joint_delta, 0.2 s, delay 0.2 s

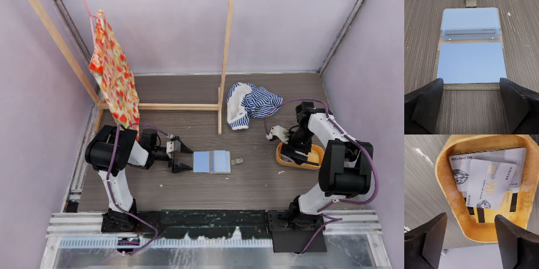R joints -5 91 58 -59 -3 -75, 244 -351 68, -3 5 -100, 94 -35 -5, 60. L joints -13 109 27 41 73 40, 249 86 29, 0 -98 -19, -100 0 0, 71. Camera -169 20 968, 50 1 -87, -1 -100 -2

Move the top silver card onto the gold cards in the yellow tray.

R508520518520530541501 L500500500500500500499
